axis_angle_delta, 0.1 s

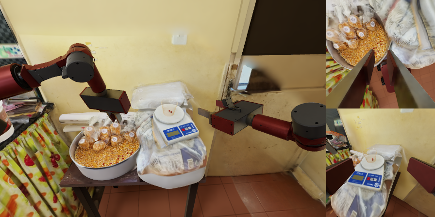R 574 -178 380, 80 55 -23, 56 -83 0, 91. L 597 190 313, 26 -12 -96, -29 -96 4, 21. Base. Camera 88 -1 697, 84 0 -55, 0 -100 -1

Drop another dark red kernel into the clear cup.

right position: 0.0 0.0 0.0; rotation: 0.22 -0.25 -0.94 0.1; gripper: 9.2
left position: -1.3 4.1 -3.0; rotation: 0.16 0.67 0.72 6.4; gripper: 1.9
